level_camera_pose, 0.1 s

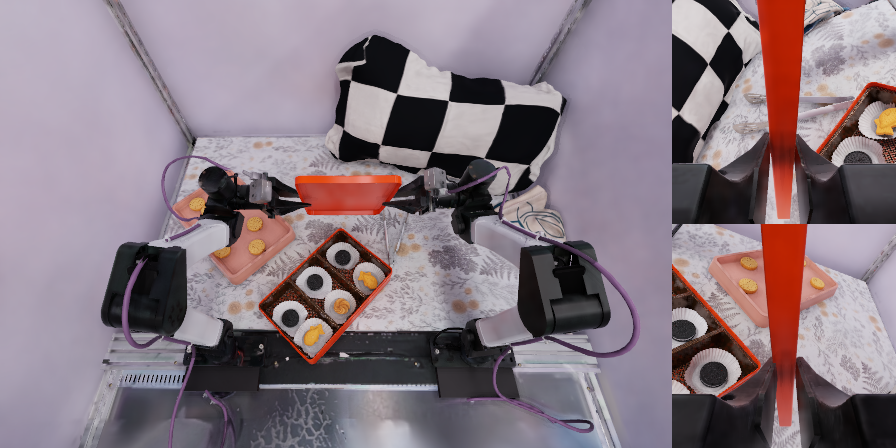R 111 614 426, -100 -1 0, 0 -37 93, 16. L -83 609 424, 100 -1 0, 0 37 -93, 16. Camera 857, -2 86 51, 100 2 0
R528654357400499500500463593016 L479652356600499500500537407016

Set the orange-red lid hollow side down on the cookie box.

R528662357400500500500420560000 L479662358600500499500580440000
